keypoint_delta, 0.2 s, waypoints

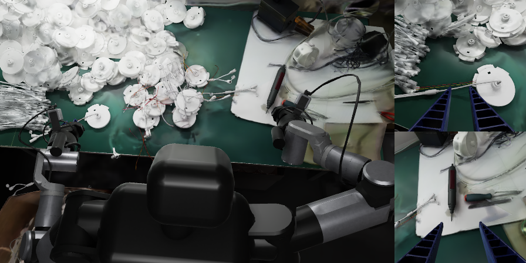R 346 1147 482, 17 69 70, 90 17 -39, 60. L -479 1228 468, -17 62 76, 97 -3 24, 31. Camera 1320, 1 94 33, 100 -1 0

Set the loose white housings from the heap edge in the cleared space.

R500500500496499502504501498 L500515557511492506501489511
